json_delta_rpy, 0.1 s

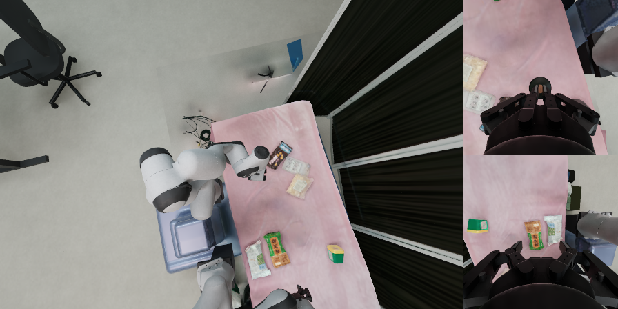R 321 -249 314, -2 0 -100, -100 0 2, 85. L 289 307 138, -3 -21 -98, -97 24 -3, 10. Camera 140 240 1273, 3 18 -98, 99 -17 0

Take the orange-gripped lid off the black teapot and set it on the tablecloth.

{"left": {"position": {"x": 3.3, "y": -10.6, "z": -8.6}, "grip": 0.00}}
